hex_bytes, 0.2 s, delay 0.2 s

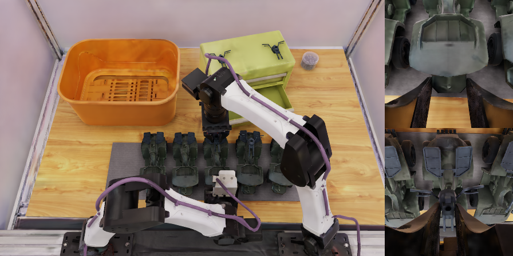R 59 831 464, 5 98 18, 100 -5 1, 17. L 65 927 330, -1 42 91, 100 2 1, 42. Camera 969, -1 86 51, 100 1 0

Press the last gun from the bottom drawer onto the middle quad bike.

8057FA7FB800800800FFF800800800800800800A8A
